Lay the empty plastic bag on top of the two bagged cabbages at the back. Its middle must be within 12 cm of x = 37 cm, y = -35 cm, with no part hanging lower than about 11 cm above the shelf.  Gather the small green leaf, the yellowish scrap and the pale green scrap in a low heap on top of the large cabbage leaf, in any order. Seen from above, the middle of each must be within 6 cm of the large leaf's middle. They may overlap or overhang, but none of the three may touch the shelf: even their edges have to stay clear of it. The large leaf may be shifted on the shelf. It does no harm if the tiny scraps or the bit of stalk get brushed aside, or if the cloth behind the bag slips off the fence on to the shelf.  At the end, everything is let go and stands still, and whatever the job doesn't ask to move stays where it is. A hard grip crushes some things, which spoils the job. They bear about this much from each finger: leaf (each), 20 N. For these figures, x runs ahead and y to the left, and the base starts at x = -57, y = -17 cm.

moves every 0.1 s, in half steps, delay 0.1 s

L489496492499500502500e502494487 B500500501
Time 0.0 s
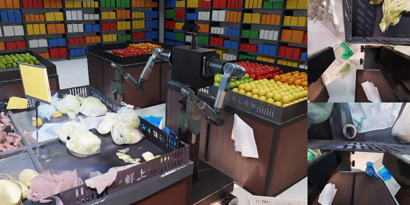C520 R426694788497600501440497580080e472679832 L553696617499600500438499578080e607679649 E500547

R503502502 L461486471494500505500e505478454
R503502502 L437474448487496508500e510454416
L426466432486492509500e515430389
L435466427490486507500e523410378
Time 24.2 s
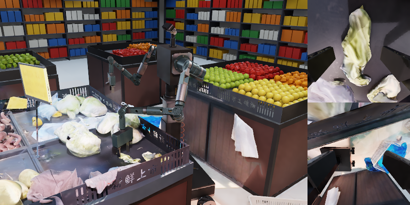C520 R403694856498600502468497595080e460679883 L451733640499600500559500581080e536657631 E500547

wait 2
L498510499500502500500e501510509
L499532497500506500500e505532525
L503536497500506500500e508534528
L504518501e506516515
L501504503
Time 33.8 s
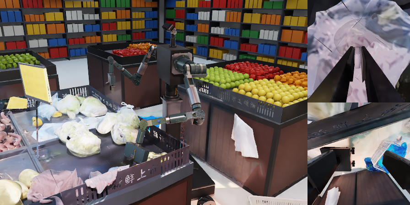C520 R403694856498600502469497595080e460679883 L467733586474592471424499565009e570657624 E500547

L502500501500500500492
L502476501
L499452502
L489426507
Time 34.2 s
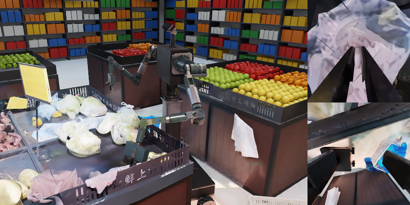C520 R403694856498600502469497595080e460679883 L469727587476593471424500565009e570655622 E500547

L484408512
L474404517499506502492
L468406521499514502492
L464410526497516501492
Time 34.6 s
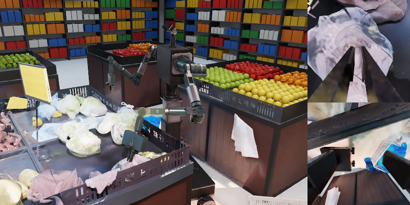C520 R403694856498600502468497595080e460679883 L464710590474593473427499568009e567650619 E500547

L459412529497514503492
L455414534499514504492
L453418535499516502492
L448420538499516502492
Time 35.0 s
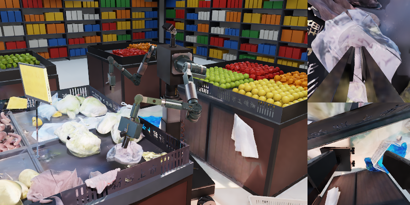C520 R403694856498600502468497595080e460679883 L456692597471592474434500576009e560645616 E500547

L445418541499516504492
L447422542499516504492
L444424543499516504492
L442426544499516504492
